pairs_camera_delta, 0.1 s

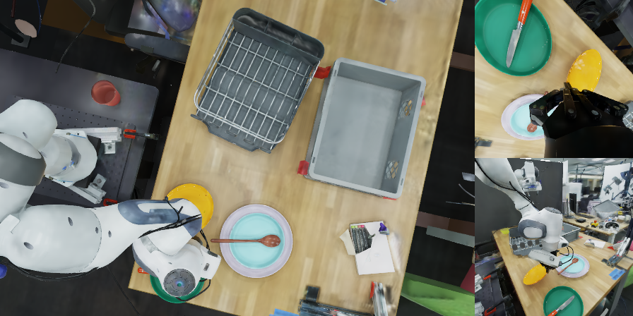R -139 241 1104, -4 -9 99, -32 -94 -10, 3. Camera 1207, 0 -6 -100

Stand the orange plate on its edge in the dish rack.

position x=+25 y=-38 z=-69 rotation rx=-4.6 ry=-2.9 rz=-6.7 grip=-3
